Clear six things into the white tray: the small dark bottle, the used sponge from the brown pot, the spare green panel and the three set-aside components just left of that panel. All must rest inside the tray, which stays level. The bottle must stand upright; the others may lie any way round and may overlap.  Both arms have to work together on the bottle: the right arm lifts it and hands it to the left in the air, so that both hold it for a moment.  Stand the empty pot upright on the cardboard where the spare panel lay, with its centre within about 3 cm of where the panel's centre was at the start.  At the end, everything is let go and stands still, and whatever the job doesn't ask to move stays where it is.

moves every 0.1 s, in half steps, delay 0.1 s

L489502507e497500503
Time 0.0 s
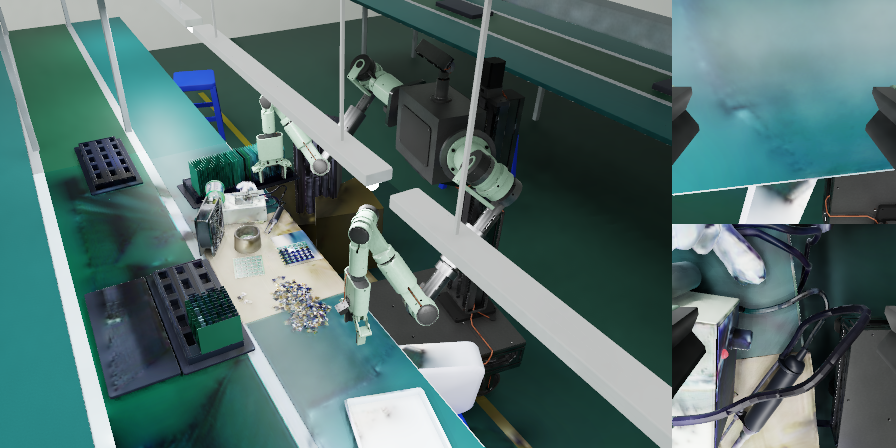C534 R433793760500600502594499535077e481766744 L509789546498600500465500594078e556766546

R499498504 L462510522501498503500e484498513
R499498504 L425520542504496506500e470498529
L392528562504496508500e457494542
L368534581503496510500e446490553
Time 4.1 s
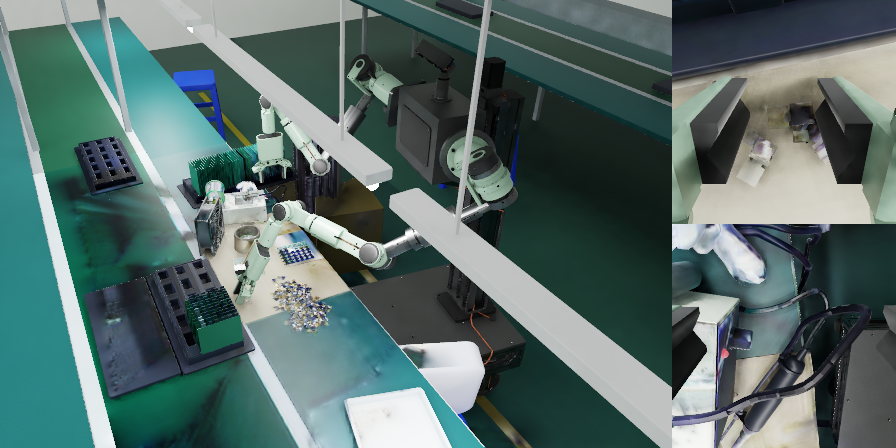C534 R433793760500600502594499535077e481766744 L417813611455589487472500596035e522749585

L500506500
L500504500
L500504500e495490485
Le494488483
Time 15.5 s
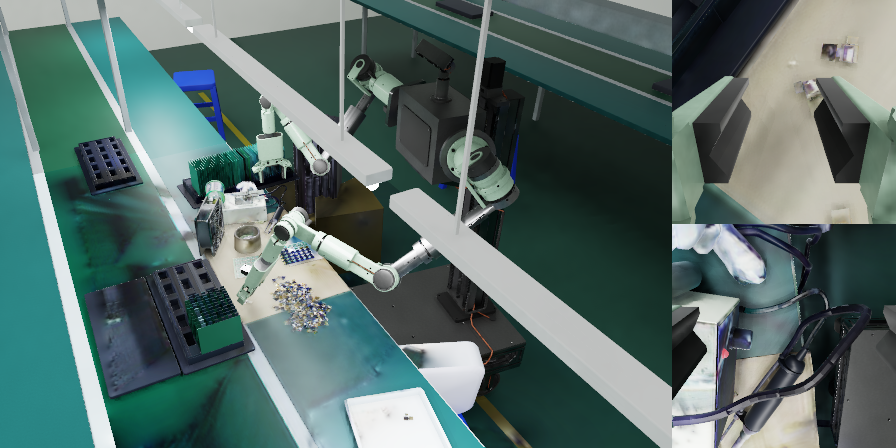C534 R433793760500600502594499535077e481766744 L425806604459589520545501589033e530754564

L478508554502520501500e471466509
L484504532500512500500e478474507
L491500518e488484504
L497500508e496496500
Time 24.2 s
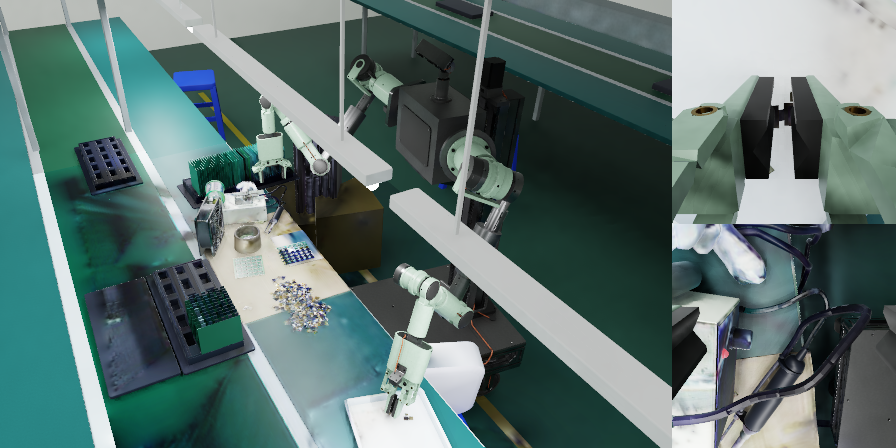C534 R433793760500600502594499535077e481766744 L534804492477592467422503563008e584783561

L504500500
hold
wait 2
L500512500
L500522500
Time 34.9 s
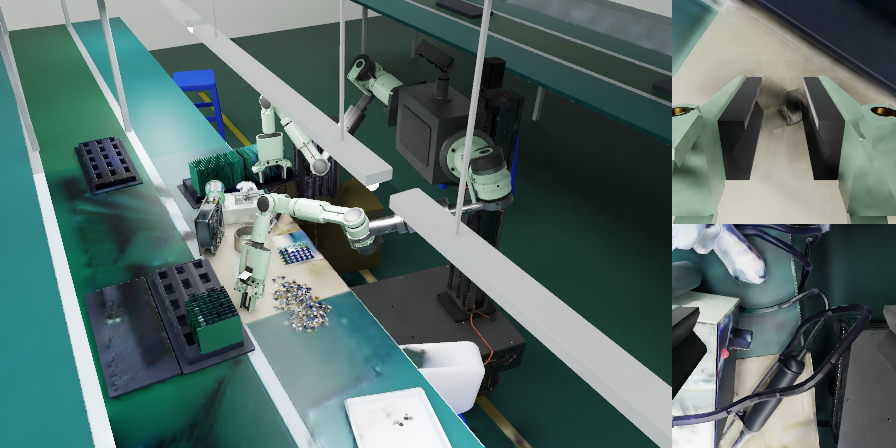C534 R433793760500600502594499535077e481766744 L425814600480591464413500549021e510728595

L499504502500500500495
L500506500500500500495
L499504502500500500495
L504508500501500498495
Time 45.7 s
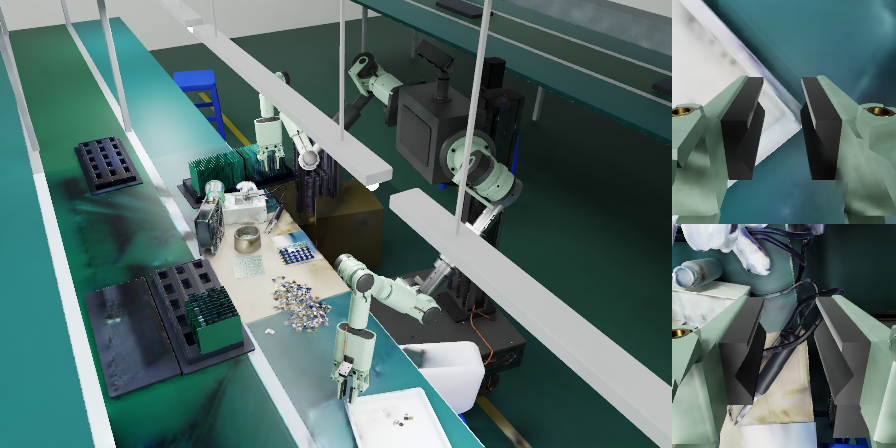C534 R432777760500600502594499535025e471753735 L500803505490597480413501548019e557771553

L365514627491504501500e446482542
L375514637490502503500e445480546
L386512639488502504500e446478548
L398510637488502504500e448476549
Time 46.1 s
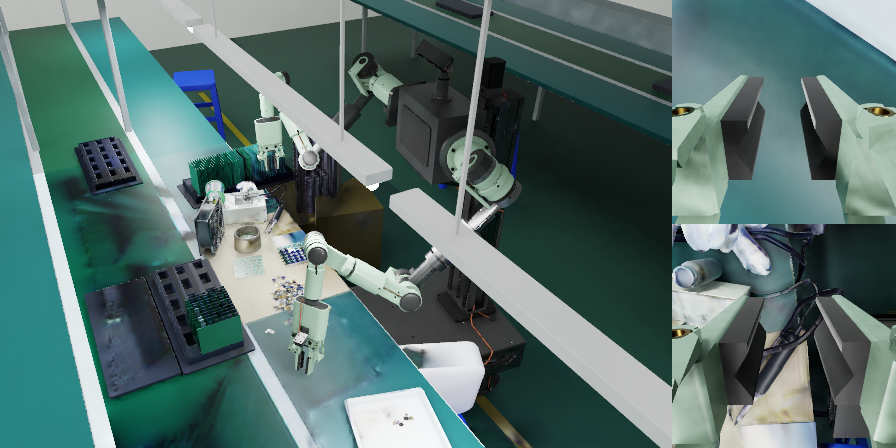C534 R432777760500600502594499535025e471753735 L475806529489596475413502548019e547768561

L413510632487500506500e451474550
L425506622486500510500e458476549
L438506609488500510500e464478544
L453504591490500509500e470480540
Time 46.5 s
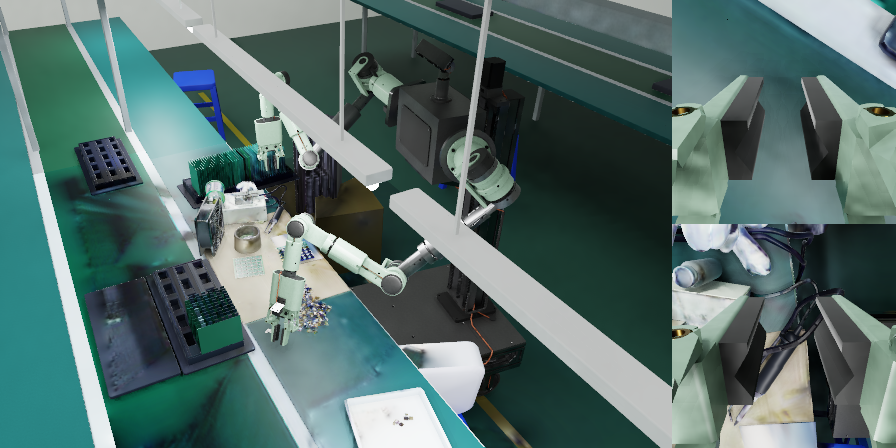C534 R432777760500600502594499535025e471753735 L455808558484592465412503547019e537763572

L465502572491500507500e477482534
L474502552493498506500e483486523
L485500529496500505500e491492514
L494500511e499498504
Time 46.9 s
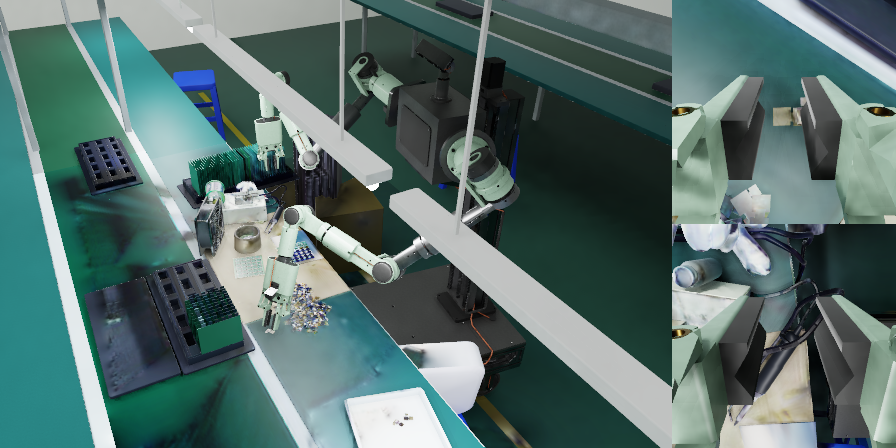C534 R432777760500600502594499535025e471753735 L447809575479589459411500546019e531759579

hold
hold
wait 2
L501504498
L501510498
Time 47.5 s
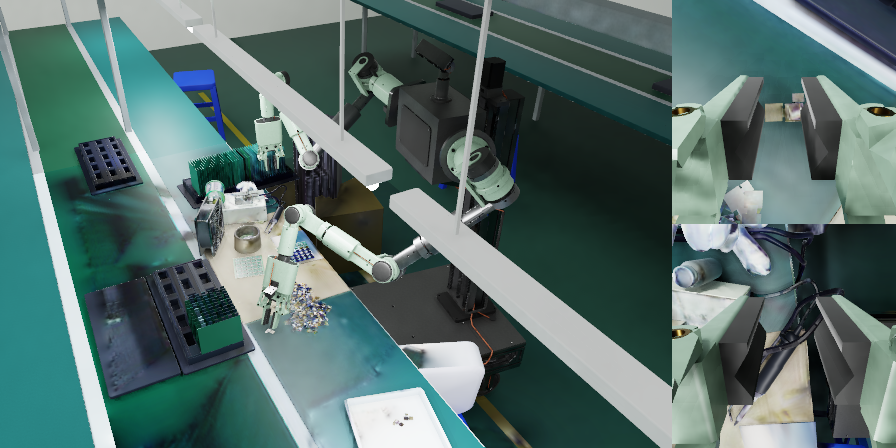C534 R432777760500600502594499535025e471753735 L446809576478588459412500547019e531759579

L500512500
L501508498
L500506500e495492485
L500508500e495492483
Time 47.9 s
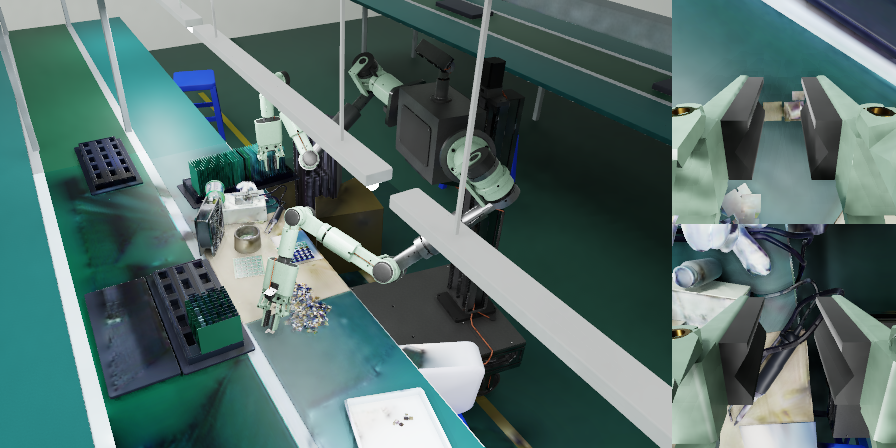C534 R432777760500600502594499535025e471753735 L446811576478589459412500547019e532759579

L500508496
L499506497
L500506500
L500506500
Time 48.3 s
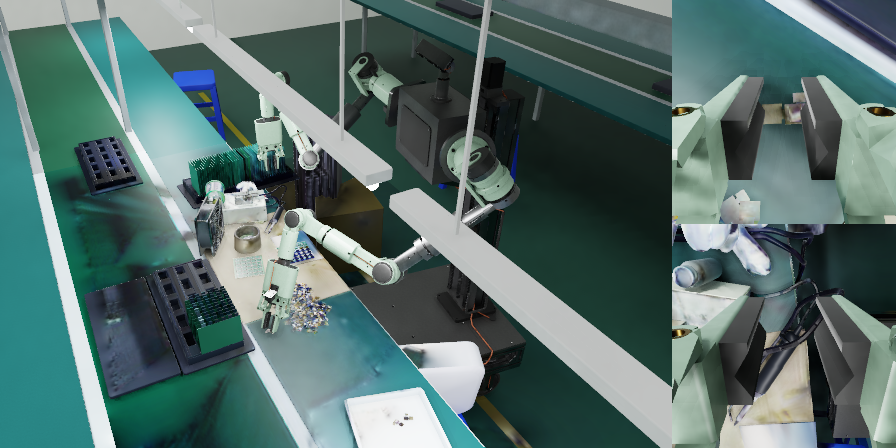C534 R432777760500600502594499535025e471753735 L446812575478588459412500547019e531759577

L500506500
L500506500e496492488
L502504501e495490485
L501502498
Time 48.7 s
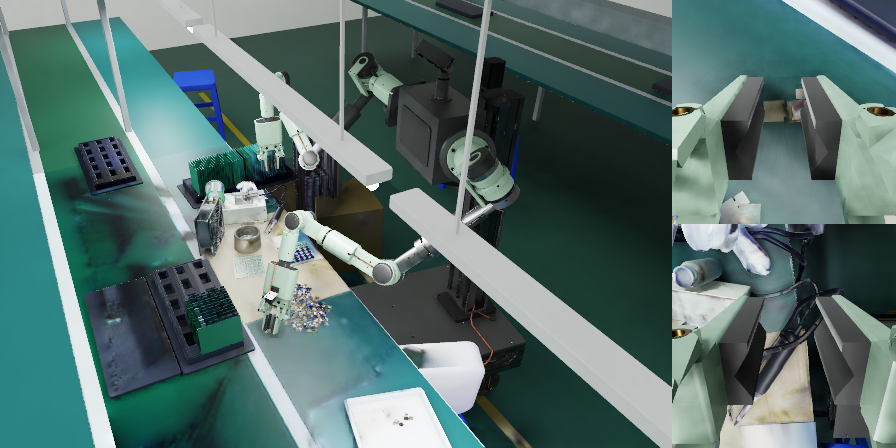C534 R432777760500600502594499535025e471753735 L447814575478588459411500547019e531758576

L498504499
L499506502
L502504501
L500504500
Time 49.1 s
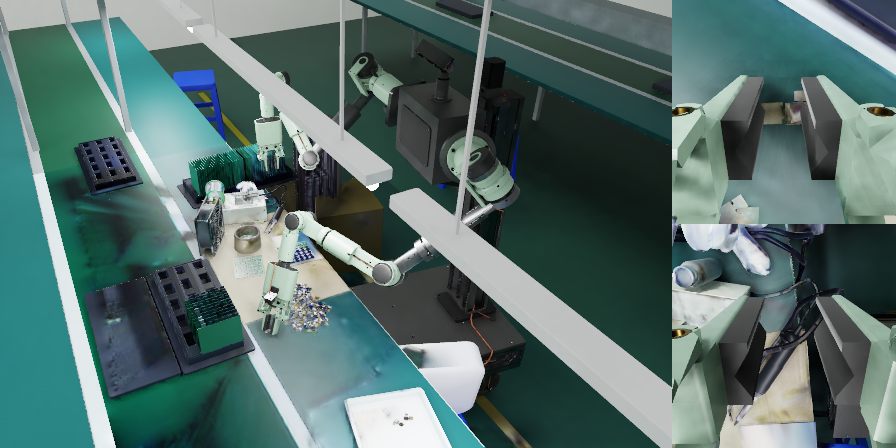C534 R432777760500600502594499535025e471753735 L446814575478588459412500547019e531758575

L500504500
L500504500e495492490
L500506500e496492488
L500504500
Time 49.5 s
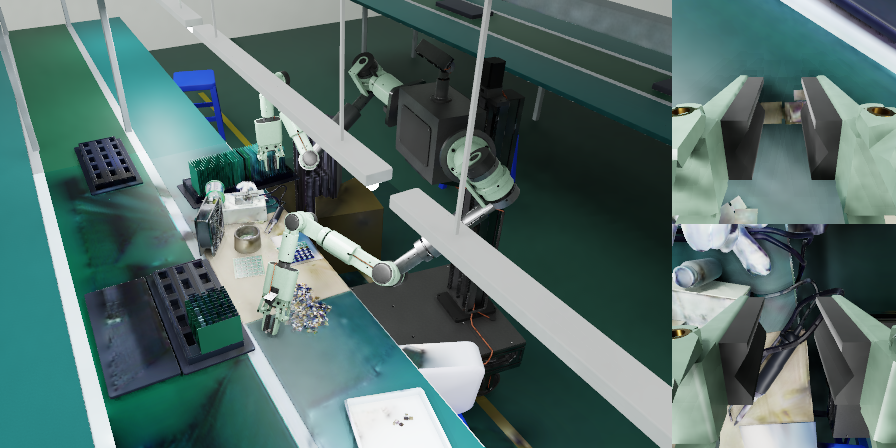C534 R432777760500600502594499535025e471753735 L446815575478588459412500547019e531758574

L499504502
L499504502
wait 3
L500502500500500500495
L500504500500500500495
L501504503502500501495
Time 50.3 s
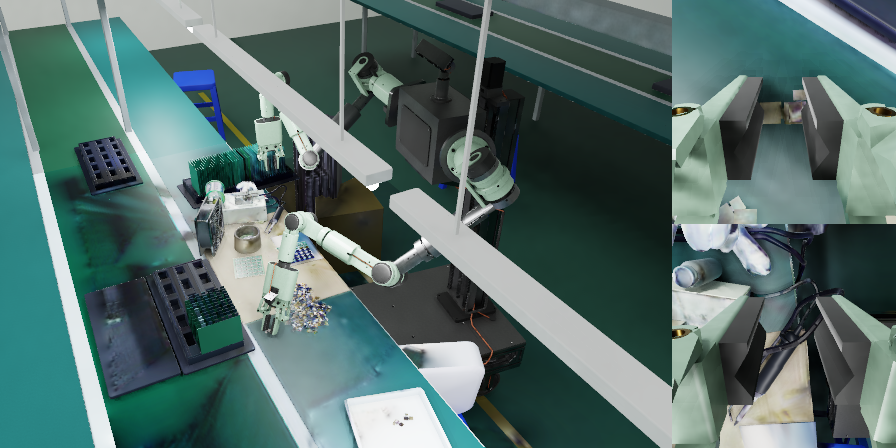C534 R432777760500600502594499535025e471753735 L446814575478588458412500547018e531757574

L504504501500498500495
L502502501501498498495
L502502501501500498495
L502502501500500500495
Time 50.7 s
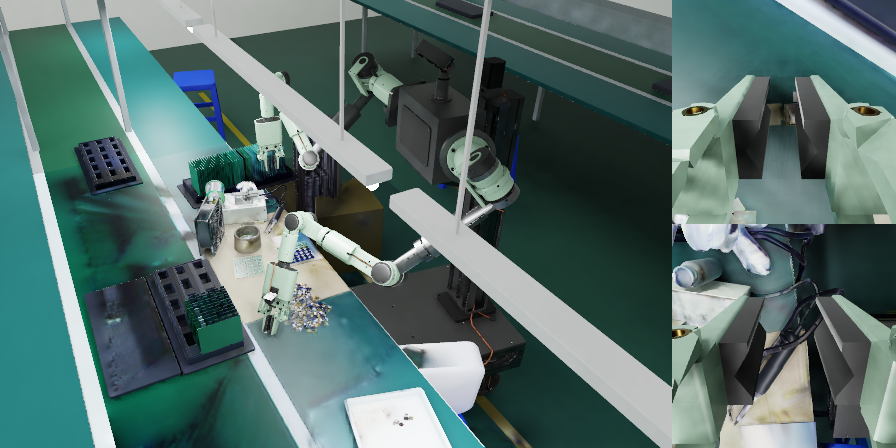C534 R432777760500600502594499535025e471753735 L446814575478588458411500546012e531757574

L502504501500500500495
L502502501500500500495
L502502501500500500495
L502504501502500501495
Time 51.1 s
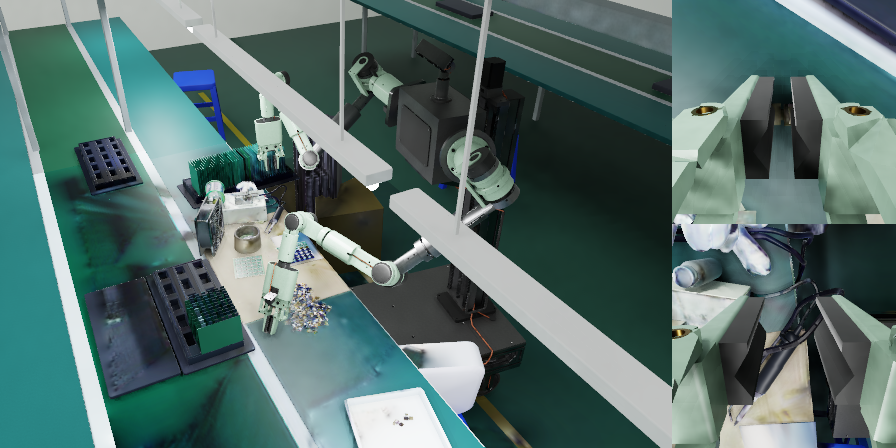C534 R432777760500600502594499535025e471753735 L446814575478588458411500547008e531757574

L499502502503500499495
L501502503501500498509
hold
hold
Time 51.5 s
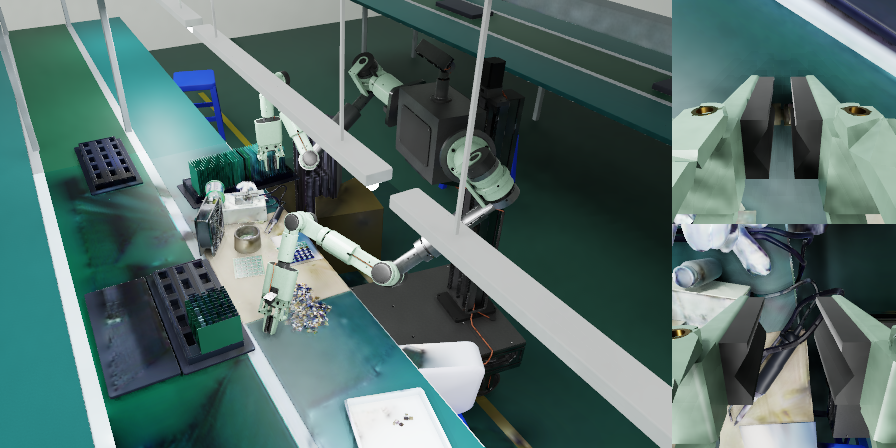C534 R432777760500600502594499535025e471753735 L446814575478588458412500547008e531757574

hold
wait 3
L500490500
L500478500
L502482501
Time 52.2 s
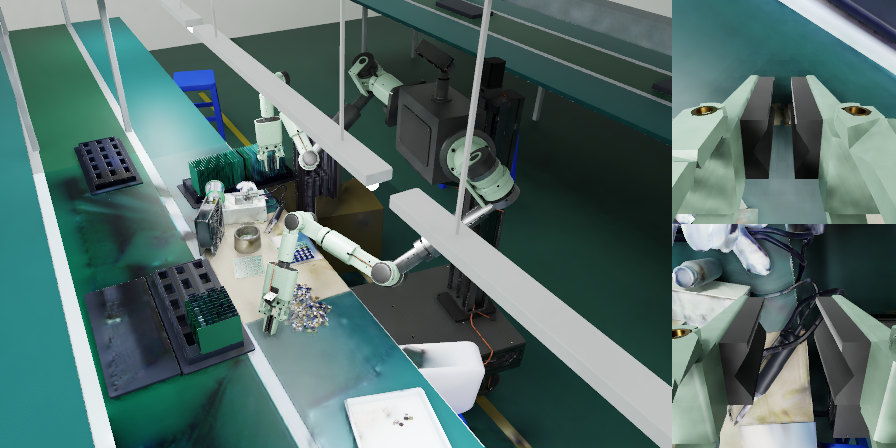C534 R432777760500600502594499535025e471753735 L446814575478588458411500546008e530757574

L500480500
L500476500
L500472500
L500472500
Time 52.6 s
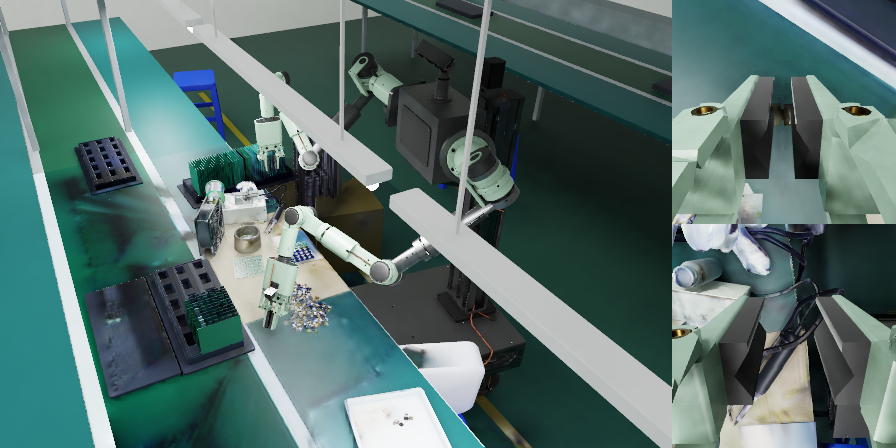C534 R432777760500600502594499535025e471753735 L446810575478588459411500546008e529756573

L498472499
L500484500e492488488
L500496500e495492490
hold
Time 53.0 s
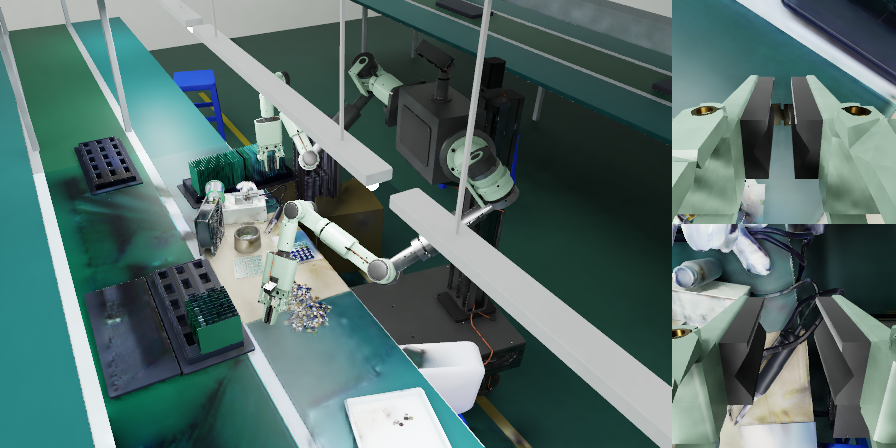C534 R432777760500600502594499535025e471753735 L446805575478589459411500546008e528753572

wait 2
L501500496e501502498
L505498481501500498500e505504493
L513496460502502494500e510506485
L520496441503502491500e515510478
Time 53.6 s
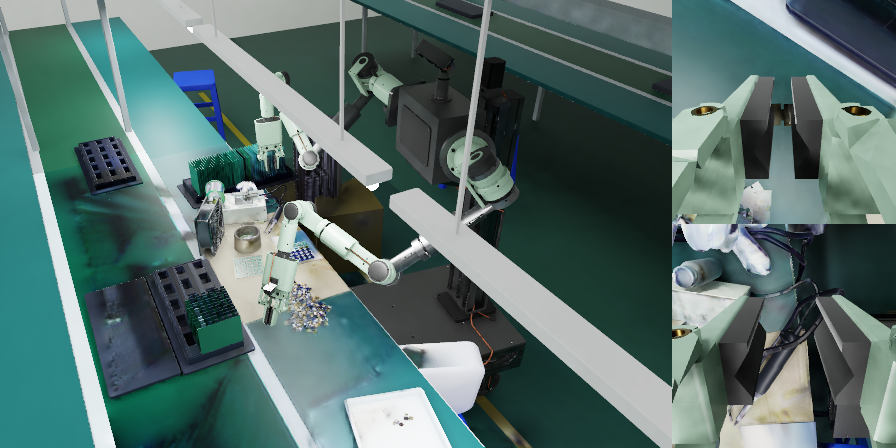C534 R432777760500600502594499535025e471753735 L447804574479589459412500547008e528753571

L528496425504502489500e519512473
L538494410507502488500e523514466
L549496397507502486500e528516464
L560496386507502486500e532518461
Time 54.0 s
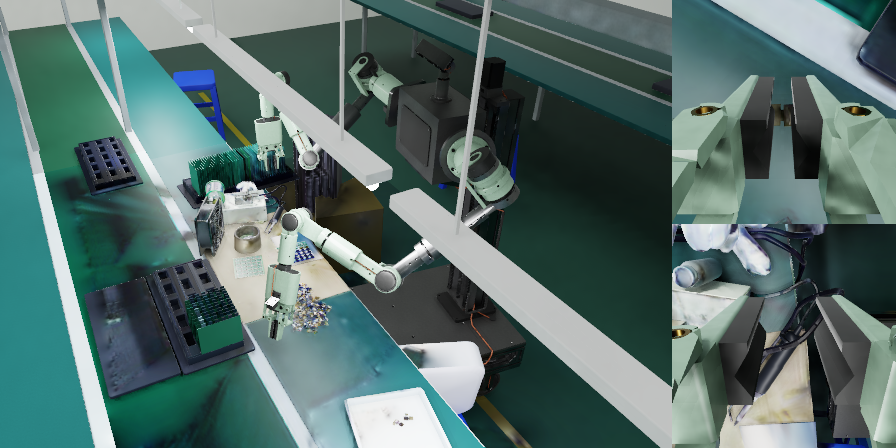C534 R432777760500600502594499535025e471753735 L454803555487592463414507550008e533756564

L572498380509500486500e537520458
L585500376512500485500e539520459
L596502378514502486500e541520460
L606502381513500488500e544518461
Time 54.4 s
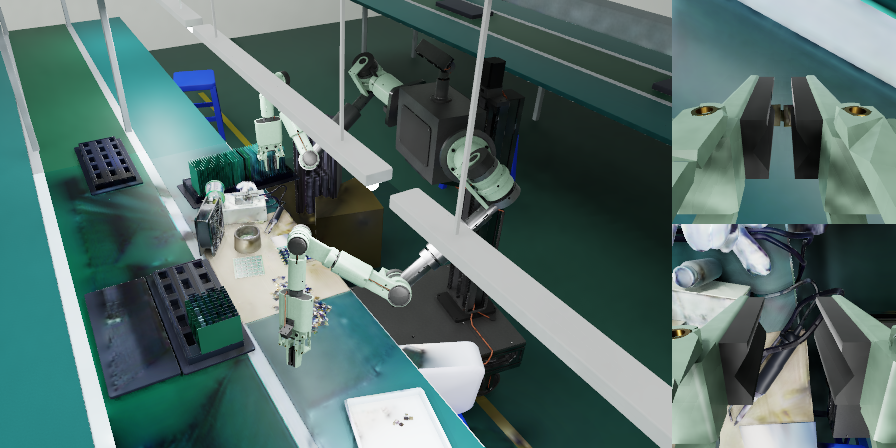C534 R432777760500600502594499535025e471753735 L471803529496596471416513553008e540760556

L615504387515500488500e544518463
L619506399514502490500e545516465
L621506410514500492500e544516467
L618506422515500493500e540512472
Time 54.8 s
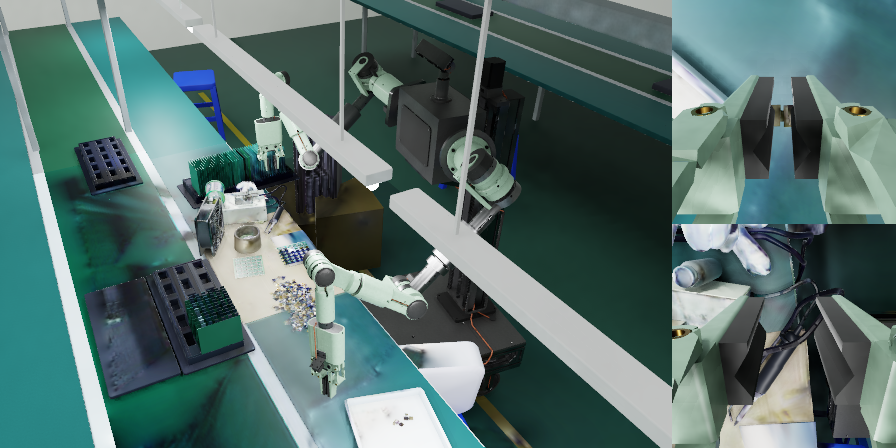C534 R432777760500600502594499535025e471753735 L495803505504598481419514557008e549764548

L611506437514500497500e537510475
L602506450513500499500e534510478
L589504461511500498500e528506483
L570504473509500499500e522504487
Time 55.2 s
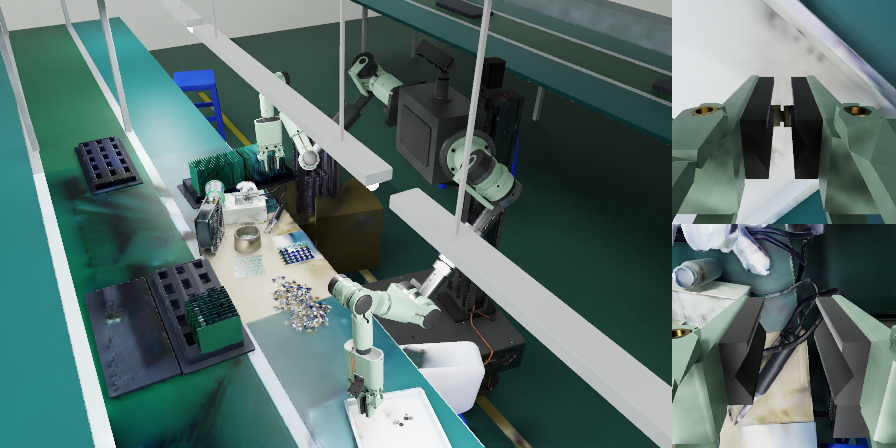C534 R432777760500600502594499535025e471753735 L516805493506599491420511559008e556766543

L551504483506498500500e516504491
L529502490e508502495
L510500495e503500497
hold
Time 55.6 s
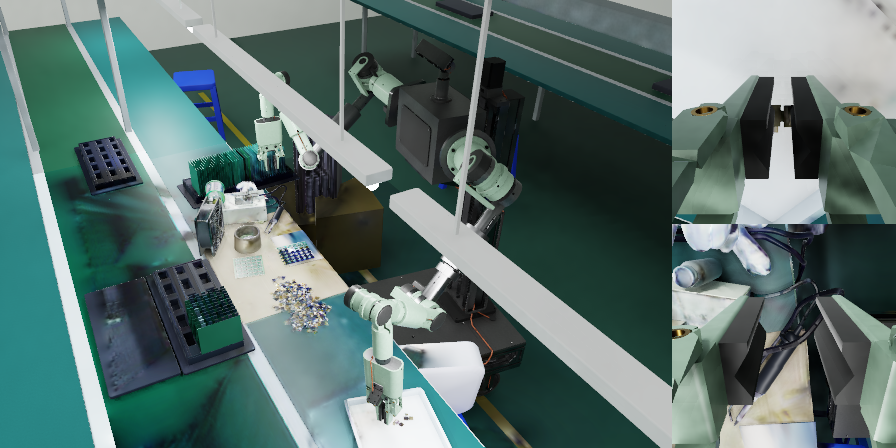C534 R432777760500600502594499535025e471753735 L528805489507600496420508559008e560767541

hold
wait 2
L500512500
L500524500
L500518500
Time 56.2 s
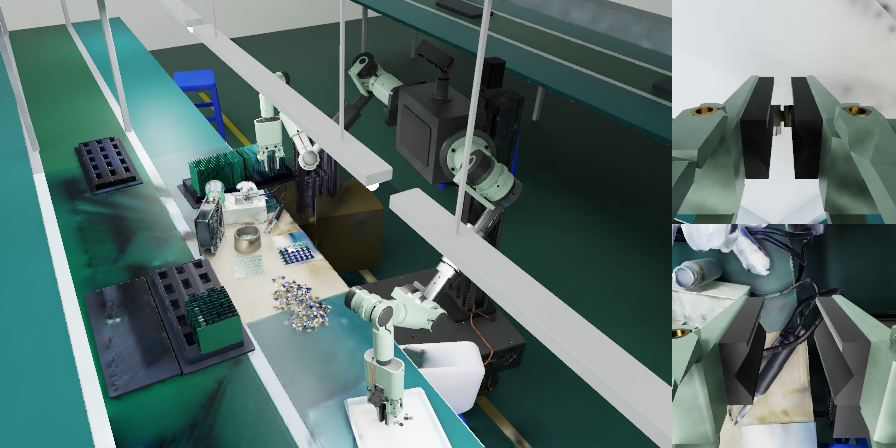C534 R432777760500600502594499535025e471753735 L528806489507600495420508559008e560767541

L500518500
L499524502
L501516503
L502508501
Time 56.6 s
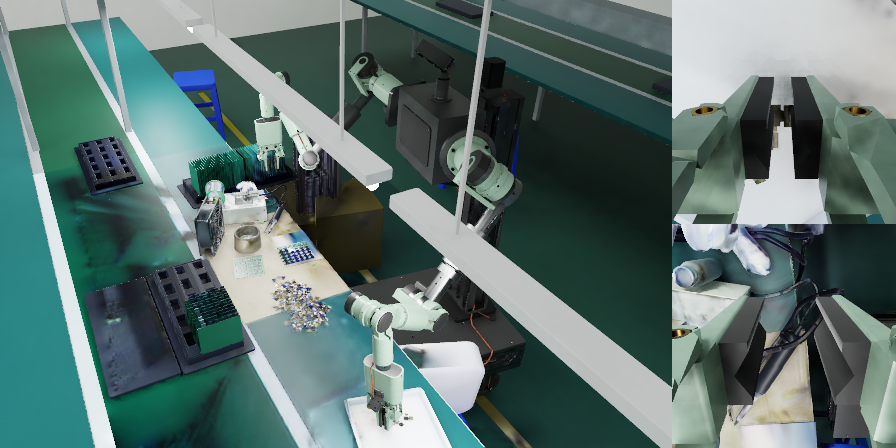C534 R432777760500600502594499535025e471753735 L528810489507600495420508560008e562769542

L500508500
L500506500500500500514
L500502500500500500511
L500500500500500500507
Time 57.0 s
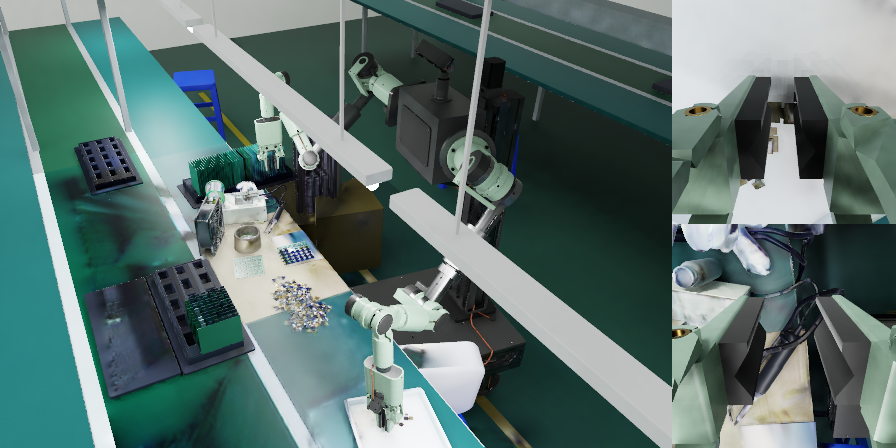C534 R432777760500600502594499535025e471753735 L528812489507600495420508560015e563769543

hold
hold
hold
L500488500
L500476500
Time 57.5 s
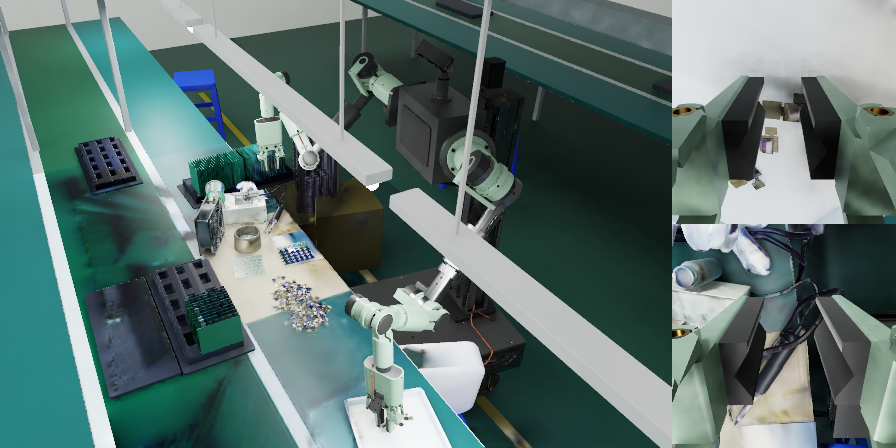C534 R432777760500600502594499535025e471753735 L528812489507600495420508560019e562769543

L498474499
L498474499
L500474500
L500472500
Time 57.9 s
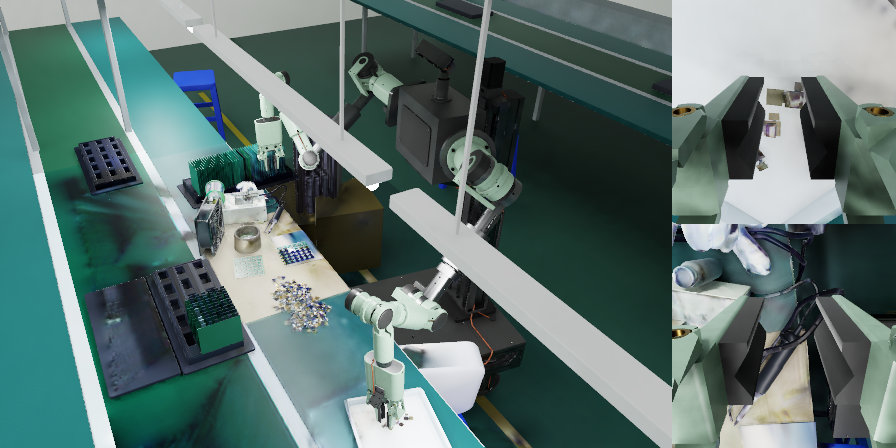C534 R432777760500600502594499535025e471753735 L528807489507600496420508559019e561768542

L500472500
L498472499
L498480499
L501490498
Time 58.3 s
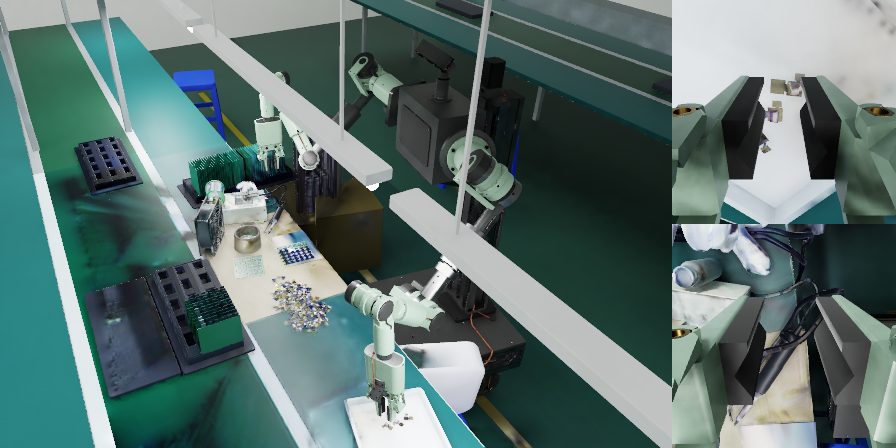C534 R432777760500600502594499535025e471753735 L528802489507600496420508559019e559765540

hold
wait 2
R498500499e501500498
R490500492502500501500e502498494
R477500481506500502500e506496489
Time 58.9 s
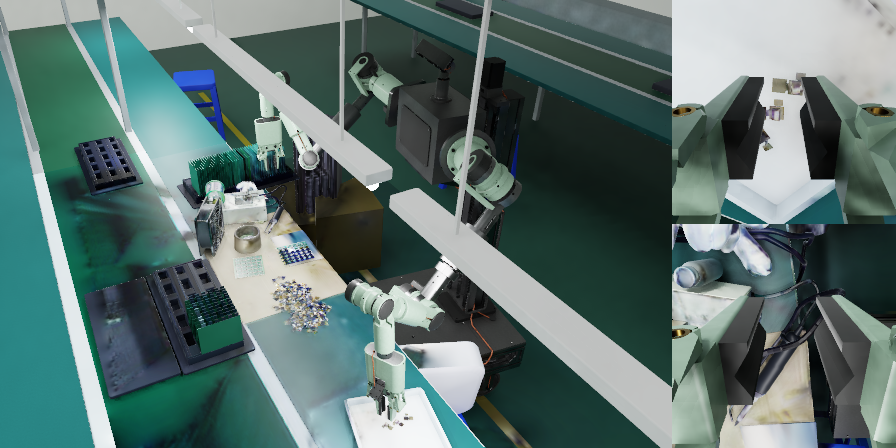C534 R432777760500600502594499535025e472753735 L528800489507600496420508559019e559765539

R466502470508500503500e508494484
R458504459507500505500e510492480
R453506444509498505500e511492476
R447506429508498507500e512490474
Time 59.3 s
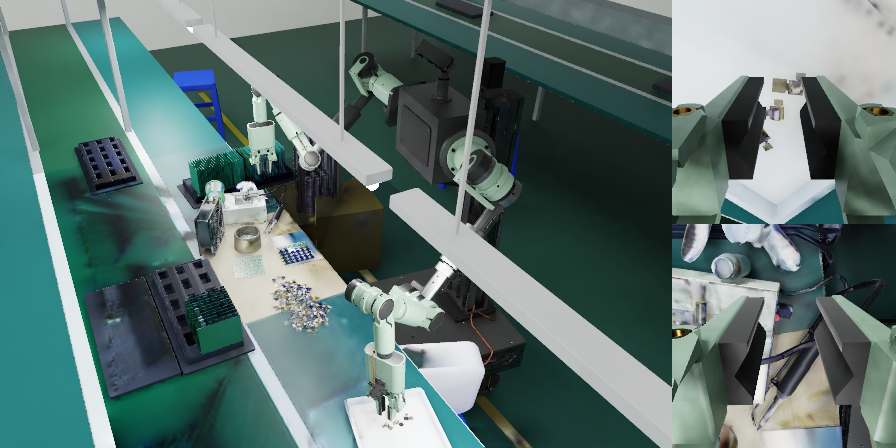C534 R424778753498600508594500534025e473752731 L528800489507600496420508559019e559765539

R444508415507498509500e514488473
R448510400507498511500e516486470
R453512386504498512500e518486468
R459516374500500513500e517484470
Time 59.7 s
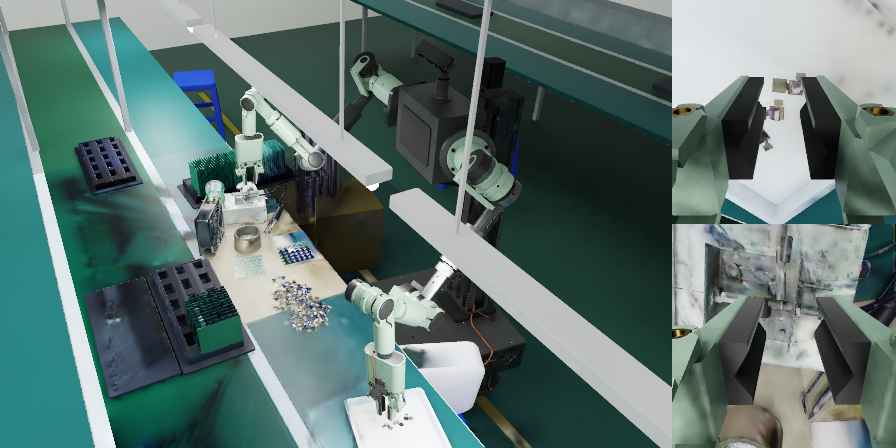C534 R414780736491599513594504533025e476750726 L528800489507600496420508559019e559765539

R469518365498500512500e517484470
R481520361497500509500e517484470
R493524359495500509500e517484470
R504526363495502509500e521486473
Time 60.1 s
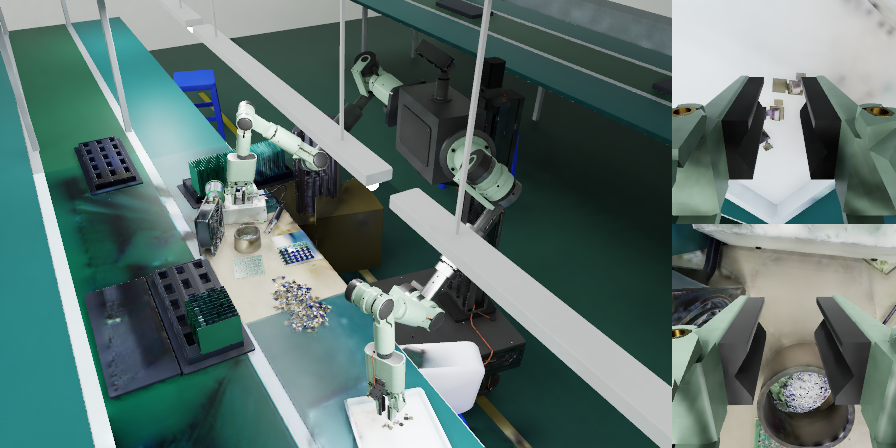C534 R407784708483598512594513531025e479746719 L528800489507600496420508559019e559765539

R516526371493502508500e520488475
R524528383492502505500e518490479
R528528397492504504500e515490482
R528524414493504502500e513490483
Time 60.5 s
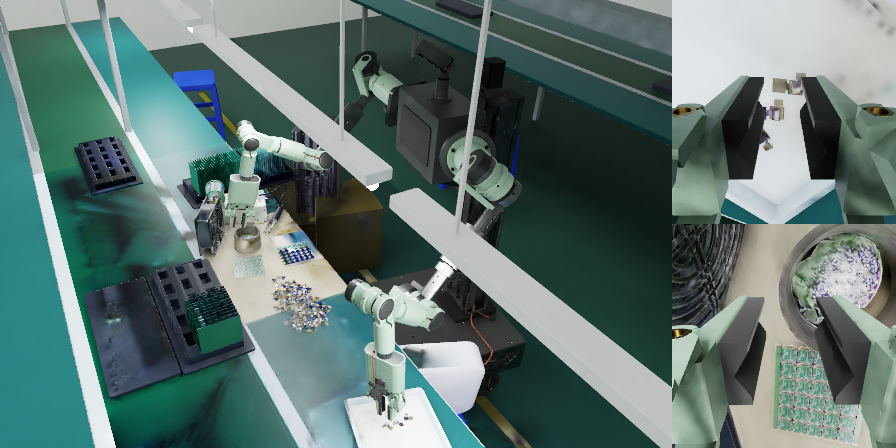C534 R410791677477597507594520526025e484743714 L528800489507600496420508559019e559765539

R525520432493502502500e511492487
R520516452496502500500e508494490
R512510473e502494494
R504502489e501496498
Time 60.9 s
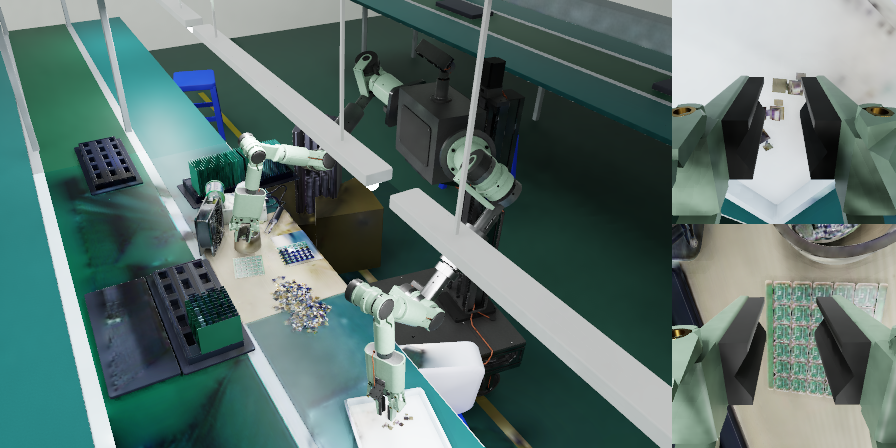C534 R415795665477597504595522523025e486742711 L528800489507600496420508559019e559765539

hold
hold
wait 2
R496510499 L497498501500502500500
R494522500 L497494503501504503500
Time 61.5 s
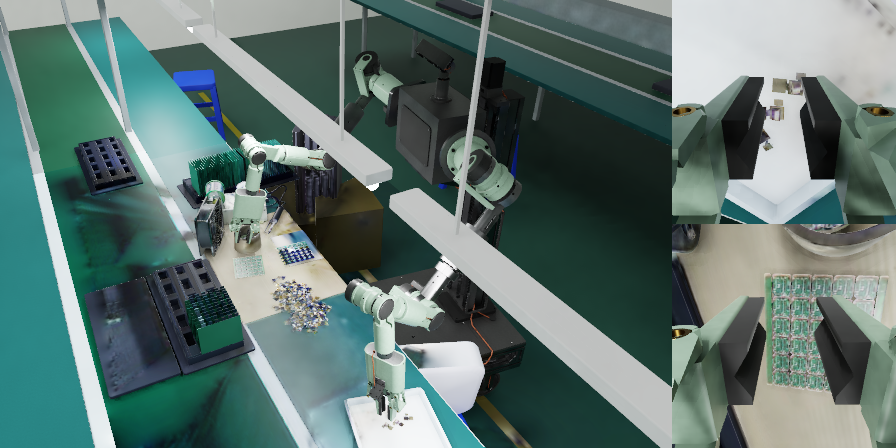C534 R415795663477597503595522523025e486742711 L528800489507600496420508559019e559765539

R493526502 L499492504500504504500
R493526502e479514522 L499494502
R492524504e473514526 L496492505500504504500
R492526505 L493488508500508506500
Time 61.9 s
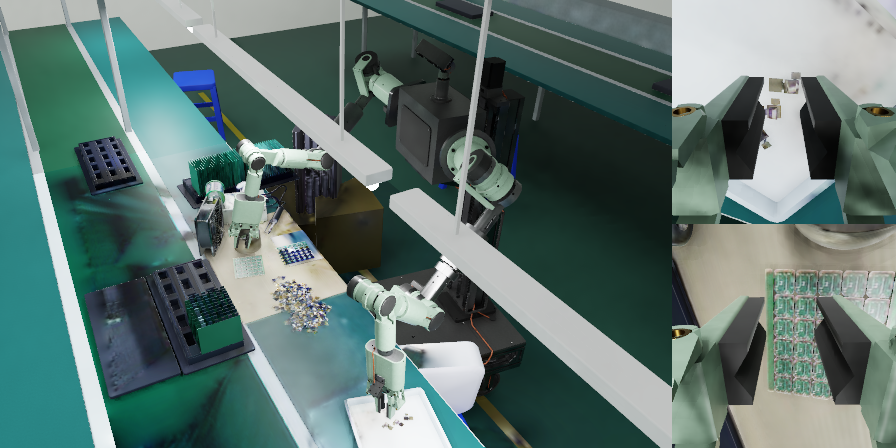C534 R414800663476597503595522523025e484743713 L527798489504600495422506562019e559765539

R492526505 L493486508499508508500
R494520504 L495490507500504506500
R495518507 L494488511500506506500
R495520509e483514522 L488482515501510509500
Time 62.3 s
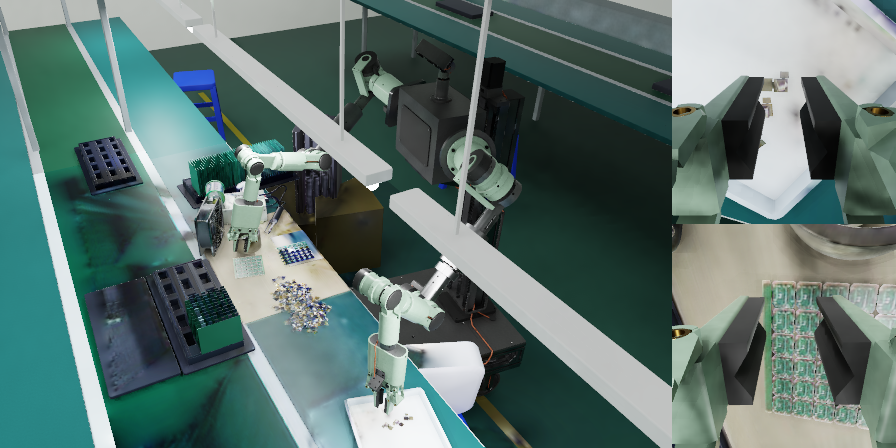C534 R413805664477597503595522524025e482745716 L526795491499600495425503566019e559765540

R495522509e480514525 L488482515501508509500
R492514510 L490484515500508511500
R495508509 L487484517500510511500
R497506508 L487482517499510508500
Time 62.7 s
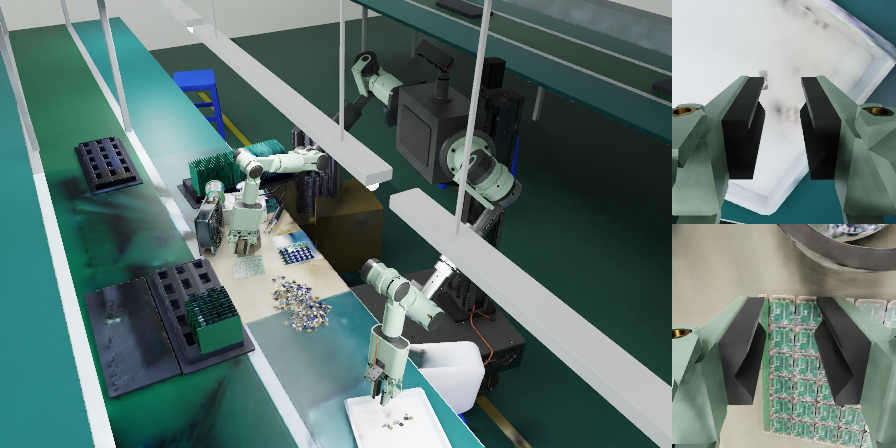C534 R412808665477597503595522523025e480747719 L524792494492600495429498570019e558765540

R498506506 L491486512500506506500
R498504506e488506515 L491488512500506506500
R500502506e486506516 L487486517499508508500
R497500509 L487484519501508509500
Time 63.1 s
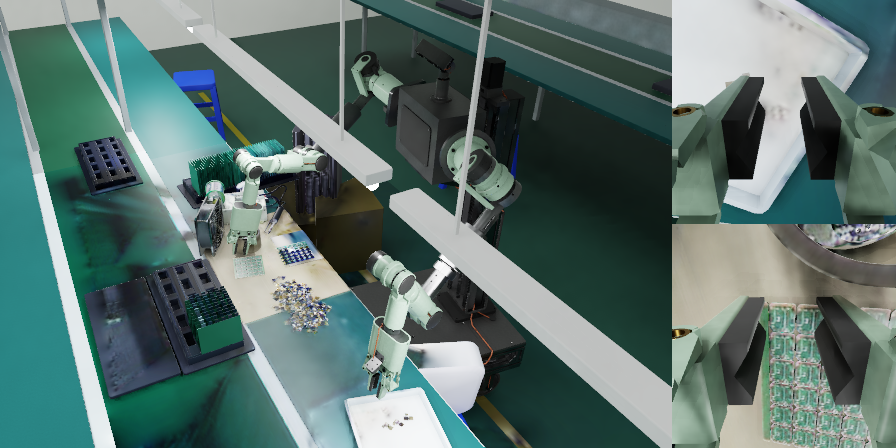C534 R411809667477597503595522523025e479748721 L522788497485599496434494575019e557765541

R497502508 L491486514502506507500
R500500506 L489486513500506506500
R499500508 L487484519499508508500
R497500508 L487484519501508509500e503502499
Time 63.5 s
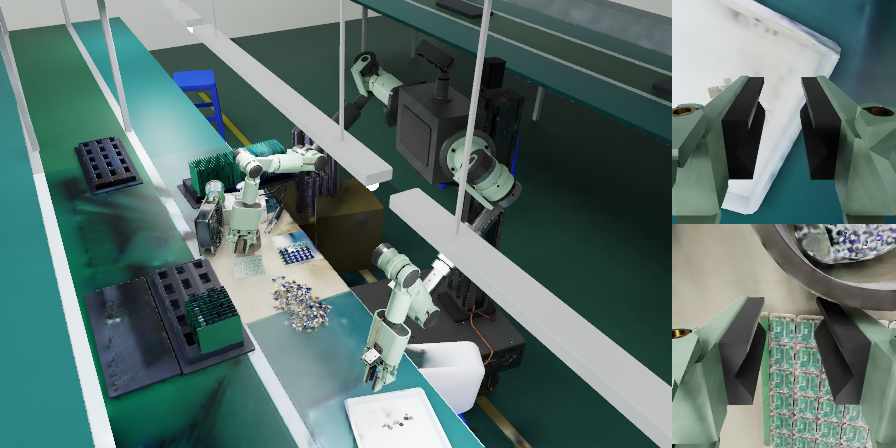C534 R411809668477597503595522523025e478749723 L519785501480598497439490578019e556765542

R500502506 L489488513500506506500e506500496
R500502506e488504515 L491490512500506506500
R497500508e486504516 L491488514500506506500
R497500509 L491488512500506506500
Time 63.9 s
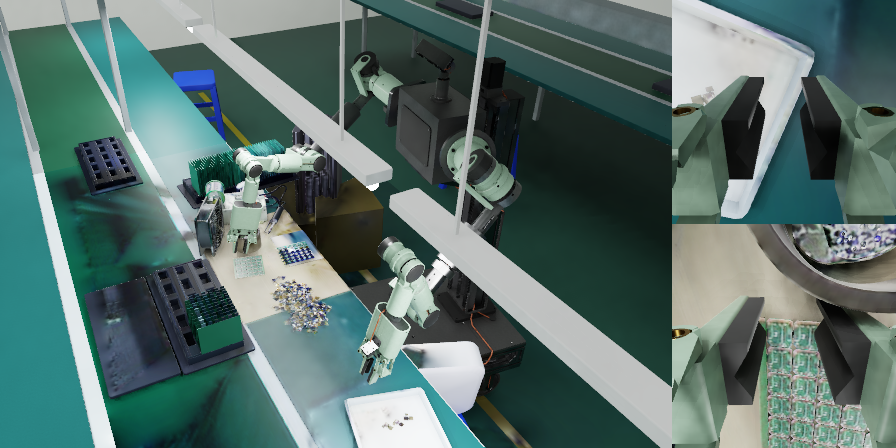C534 R411810669477597503595522523025e477750724 L517782504474597498444486581019e556765543

R499500508 L491490512500506504500
R500500506 L492492510500504504500
R498500506 L492492510e508502496
R498500506 L495494509500504504500e511502493
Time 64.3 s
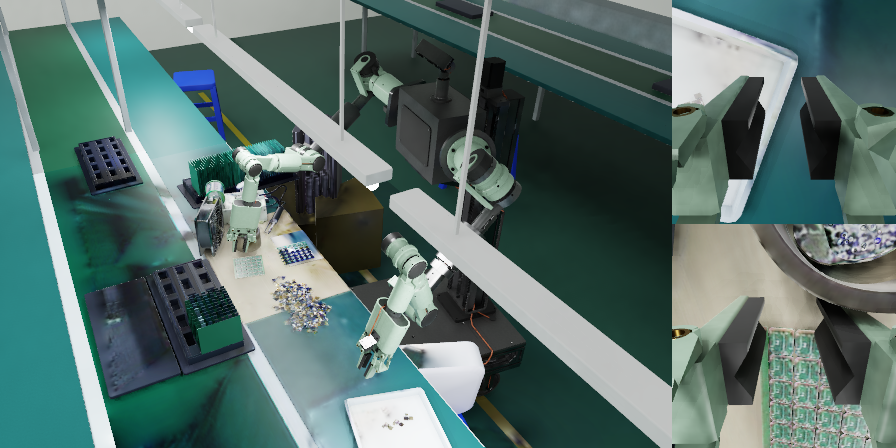C534 R410810670477597503595522523025e476751725 L515780507470595499447484583019e555765543

R499500504 L497494508500504504500
R500500504 L495494507499502502500
R500500504e489502513 L495496507499504502500
R499502504e487502512 L496496505
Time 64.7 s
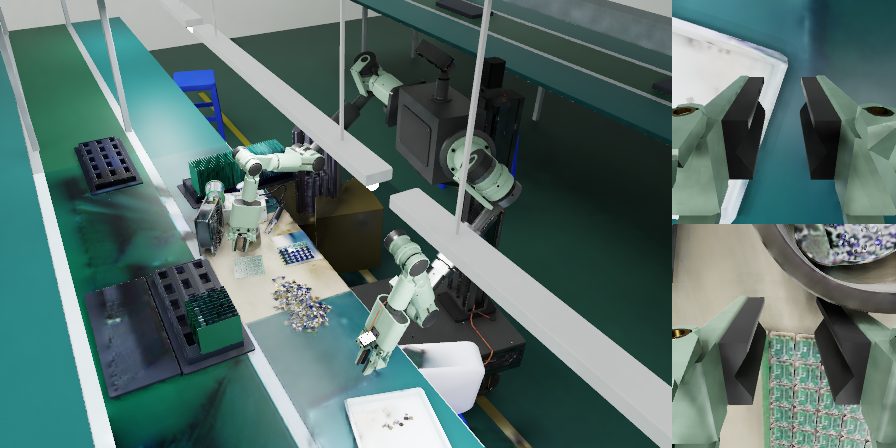C534 R410810671477597503595522523025e476751726 L514779508468595500450483585019e555765543

R498500506 L496496505501502503500
R499500504 L496496505e514502490
L497498503e519504488
R500500500 L499498502499502502500
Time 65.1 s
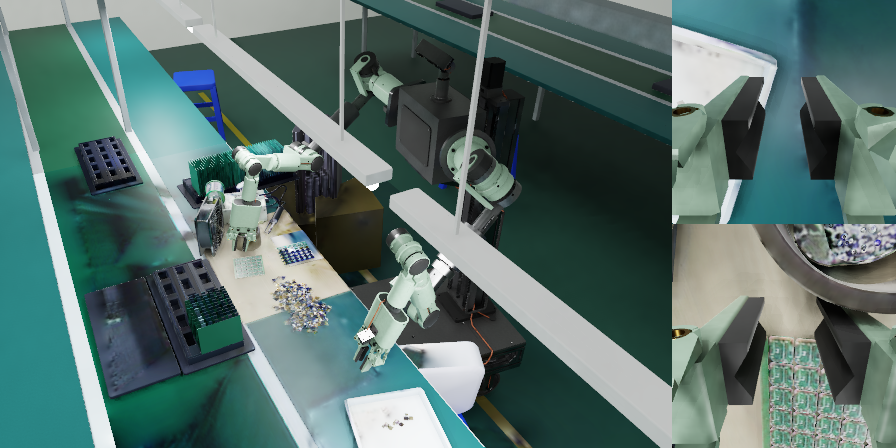C534 R410810672477597503595522523025e474751728 L513778510467594501451482585019e556765542

R501498498 L499498504
L499498504
R501500498 L499496502499502502500
R501500498 L497496503e516502491
